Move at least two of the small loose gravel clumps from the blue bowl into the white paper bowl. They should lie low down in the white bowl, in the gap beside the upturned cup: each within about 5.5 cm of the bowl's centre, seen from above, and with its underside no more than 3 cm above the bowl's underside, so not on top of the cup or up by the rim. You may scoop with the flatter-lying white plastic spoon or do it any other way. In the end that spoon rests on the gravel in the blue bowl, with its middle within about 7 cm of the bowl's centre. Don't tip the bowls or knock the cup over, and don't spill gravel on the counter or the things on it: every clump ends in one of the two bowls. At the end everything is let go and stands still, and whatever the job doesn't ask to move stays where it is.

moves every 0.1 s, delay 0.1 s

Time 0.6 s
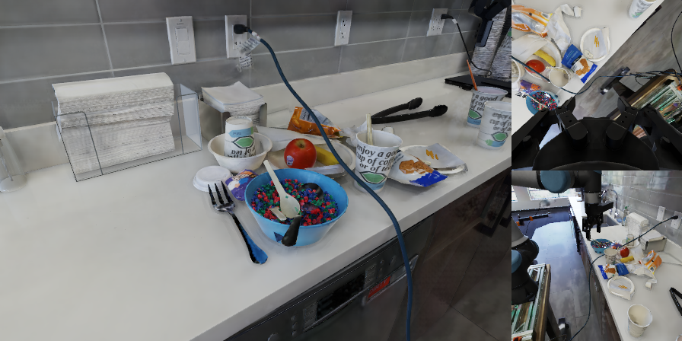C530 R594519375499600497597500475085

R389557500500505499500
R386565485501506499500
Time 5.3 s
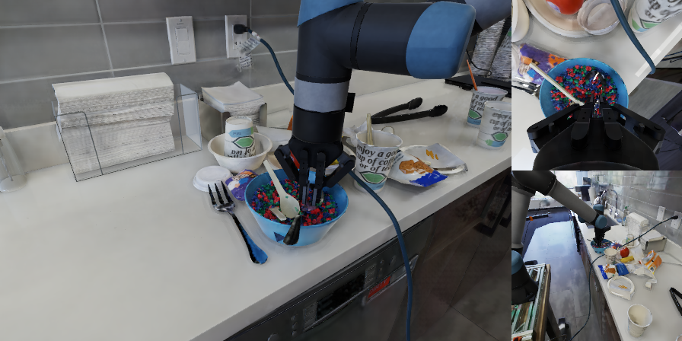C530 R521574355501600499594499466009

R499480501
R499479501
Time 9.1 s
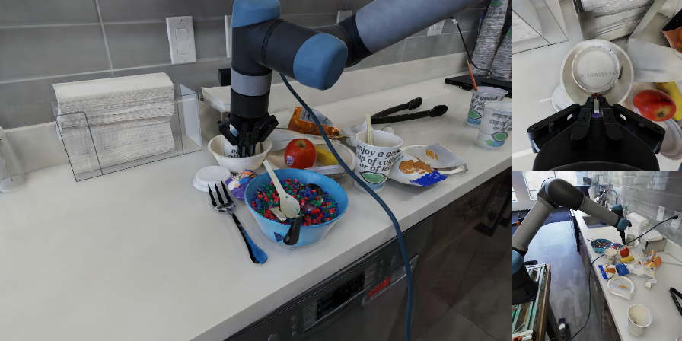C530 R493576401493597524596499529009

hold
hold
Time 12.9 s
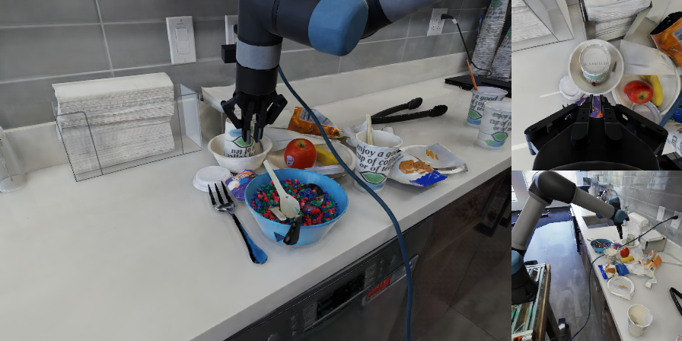C530 R498563392494598520593498536015

R571506411485472492500
R567506418486475493500
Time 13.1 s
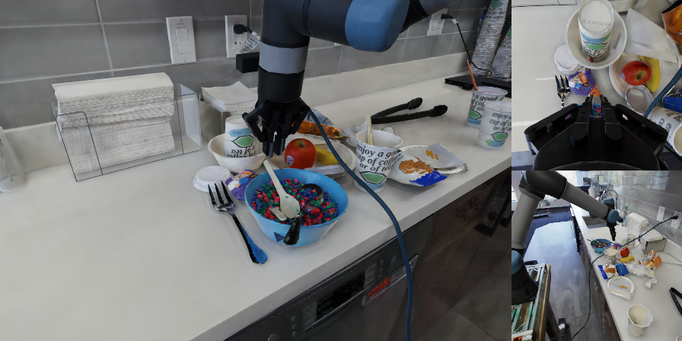C530 R510564377496599511586497551015

R547505442490483496500
R523503472496492498500
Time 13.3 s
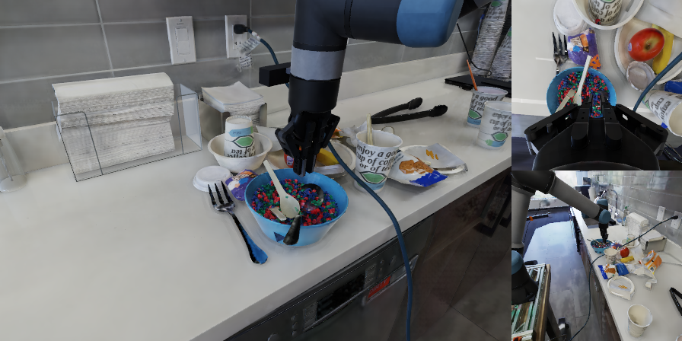C530 R522565363499600502577499563015

R506501492
hold
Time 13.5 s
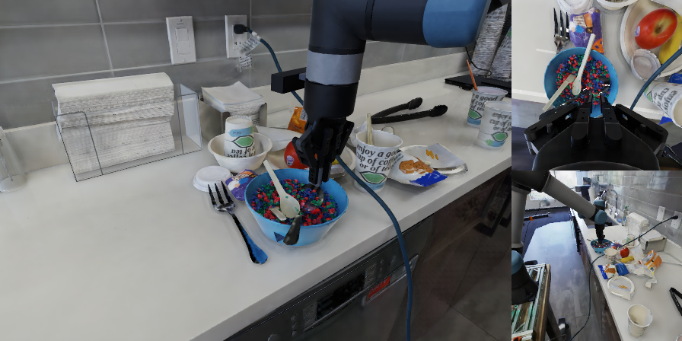C530 R525566358500600500575500567015

hold
hold
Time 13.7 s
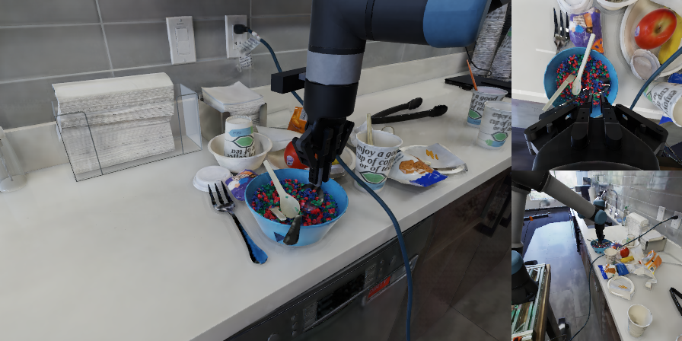C530 R525566358500600500574500567015

R500507499499500500505
R500513499500500500505
R500518500
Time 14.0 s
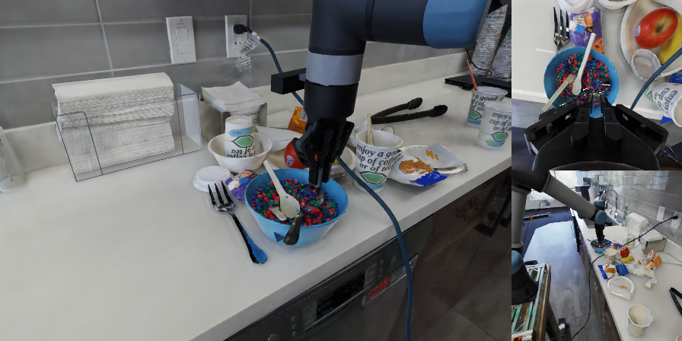C530 R525566358500600500574500567016

R500517500
R500517500
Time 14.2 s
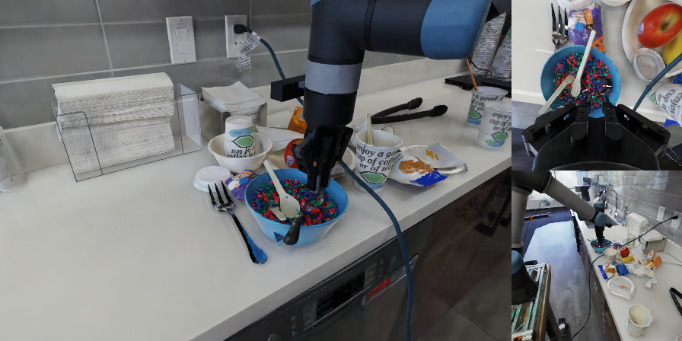C530 R525569358500600501574500567020

R501516500
R501514500
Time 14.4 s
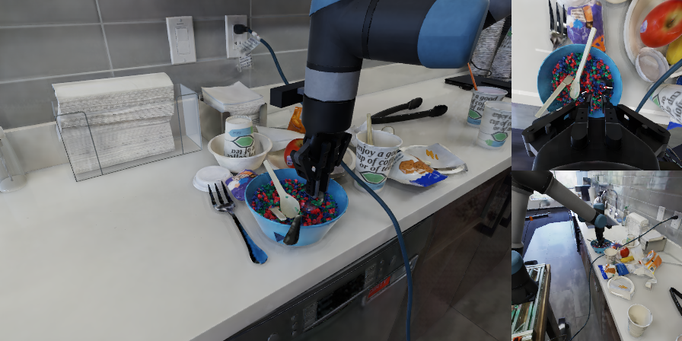C530 R525572358500600501574500567020

R501509500
R501505500
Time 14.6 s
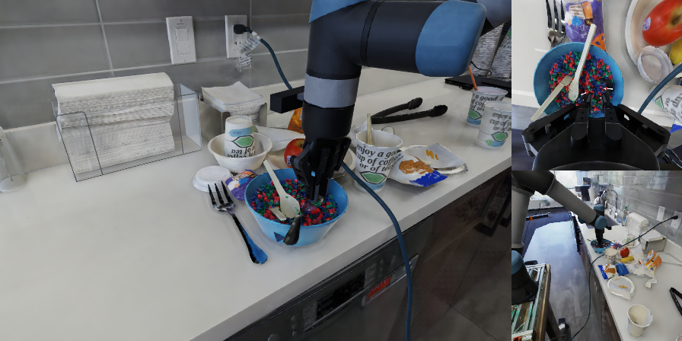C530 R525574358500600501574500567020

R501503500
R501503500
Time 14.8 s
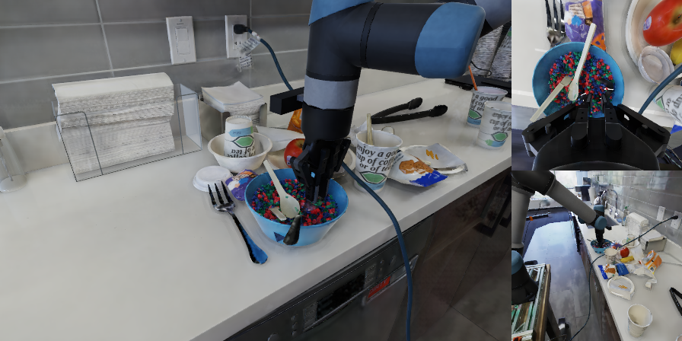C530 R525574358500600501574500567020

R500502500
hold
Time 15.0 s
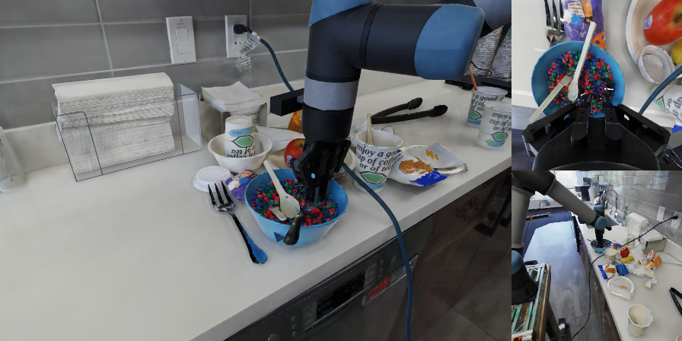C530 R525574358500600500574500567020

hold
hold
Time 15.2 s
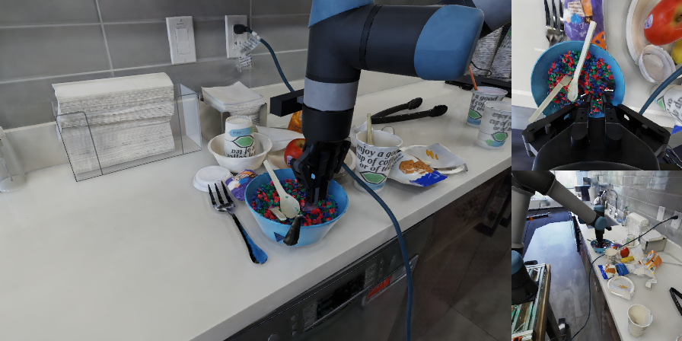C530 R525575358500600500574500567020

R500500500500500500480
R500500500500500500480
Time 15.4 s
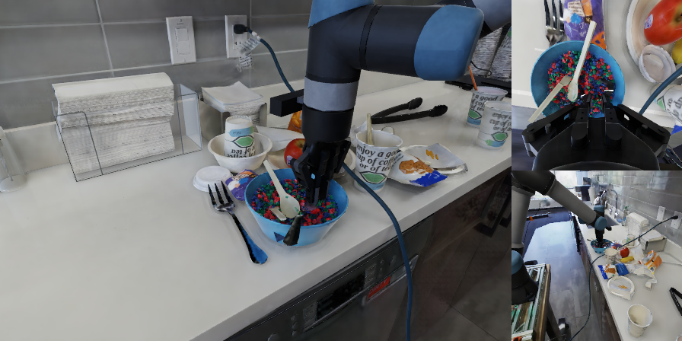C530 R525575358500600500574500567019

R500500500500500500482
R500500500500500500491
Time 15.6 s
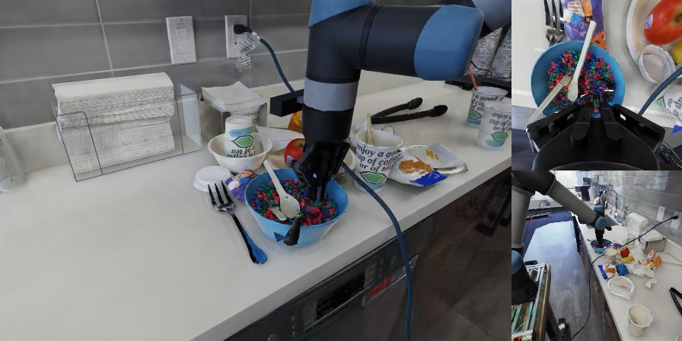C530 R525575358500600500574500567009

R500500500500500500491
R500500500500500500491
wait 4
R500494500
R500488500
R500483500
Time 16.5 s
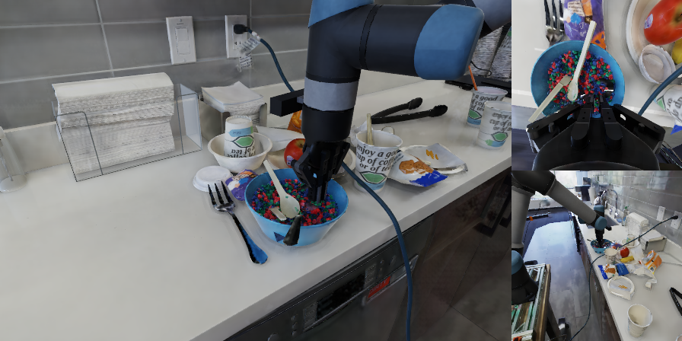C530 R525574358500600500574500567009

R500481501
R500481501
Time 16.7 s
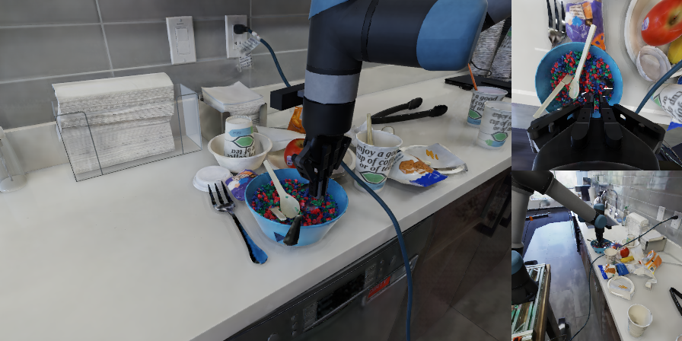C530 R525571358501600500574500567009

R499480501
R499486501
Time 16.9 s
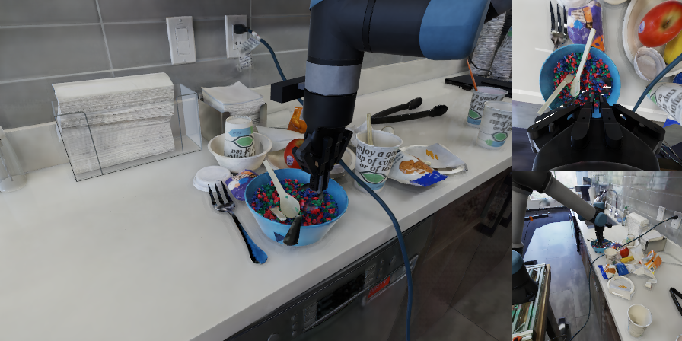C530 R525569358501600500574500567009

R499491501
R500496500
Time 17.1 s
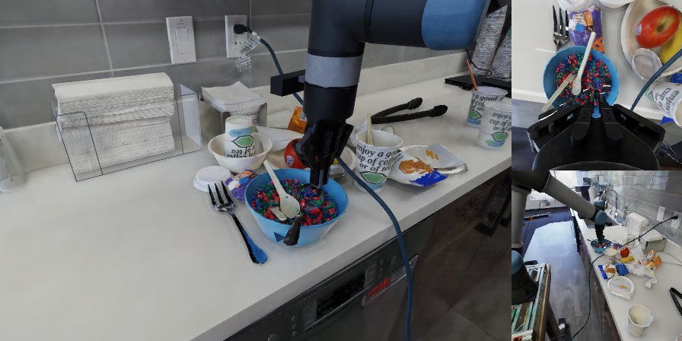C530 R525567358501600500574500567009

R500496500
R500498500
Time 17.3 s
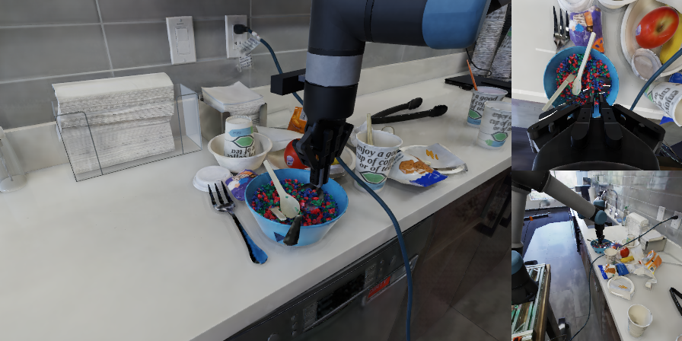C530 R525566358500600500574500567009

hold
hold
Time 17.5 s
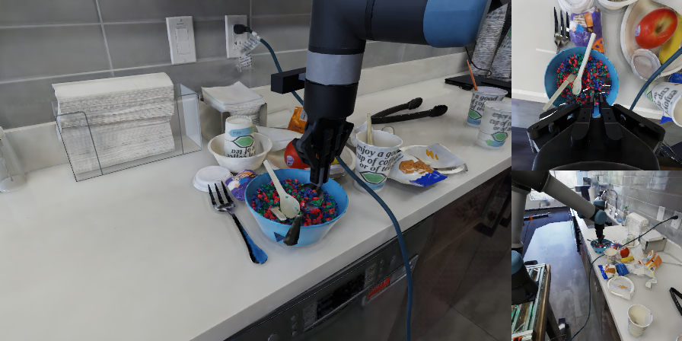C530 R525566358500600500574500567009

hold
R491499513501499502491
R470499545504496506491
R448498585509493511491
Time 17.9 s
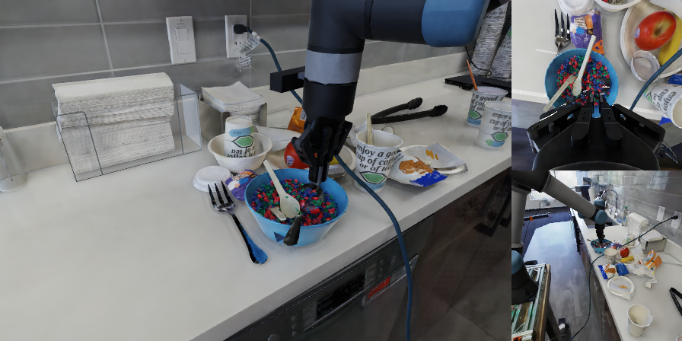C530 R523565361499600501574500567009

R438500611513491514491
R446501610513491513491
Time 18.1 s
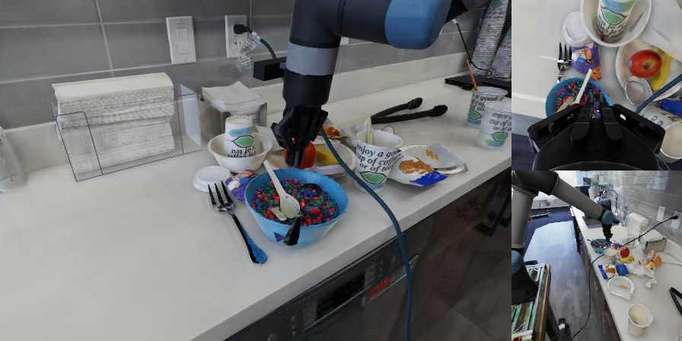C530 R513565377491599507571501571009

R465503580510494509491
R485504539505497503491
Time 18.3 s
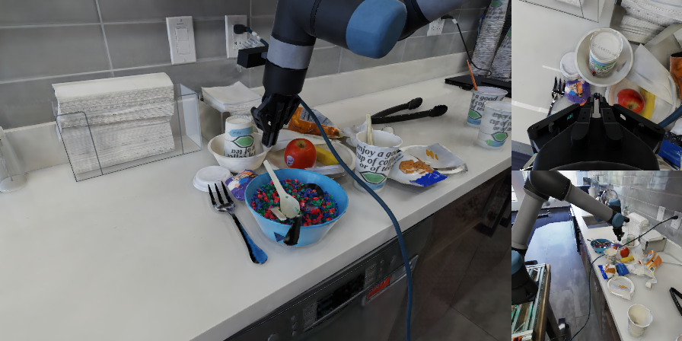C530 R504564396482597515567501575009

R497504510
R500503501
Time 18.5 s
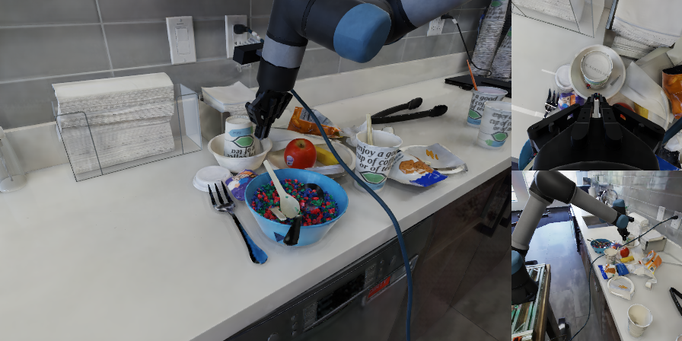C530 R501564402480597517565500576009

R500503500
R500503500
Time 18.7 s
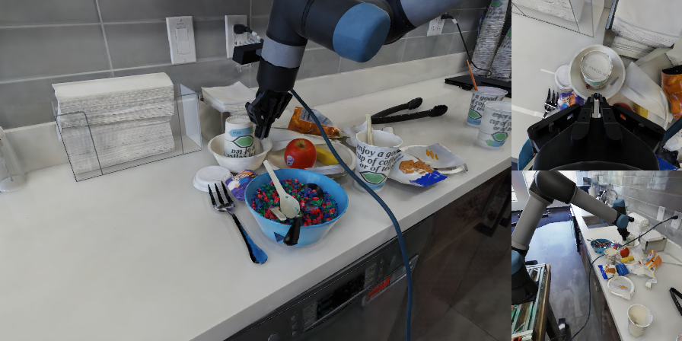C530 R501564403481597517565499576009

R500503500
R500502500
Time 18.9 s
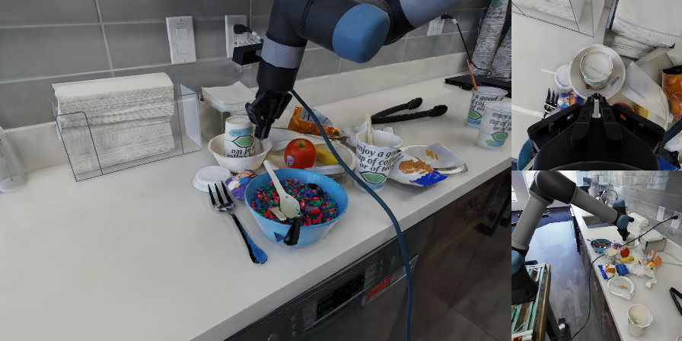C530 R501565403481597517565499576009

hold
hold
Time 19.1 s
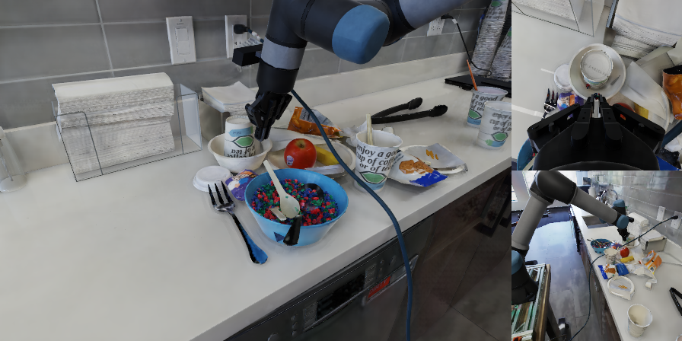C530 R501565402481597517565499576009

hold
R497510503
R491529507
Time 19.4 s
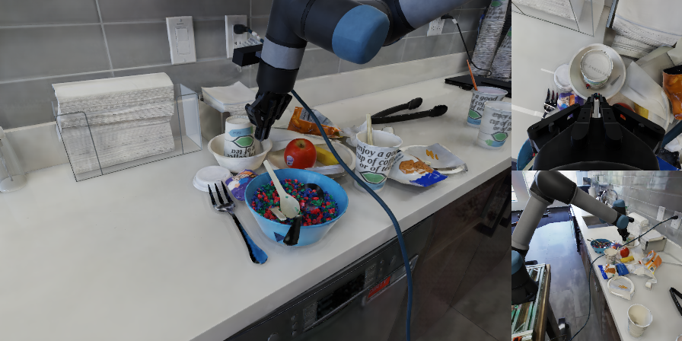C530 R501565403481597517565499576009

R489538509
R493526505
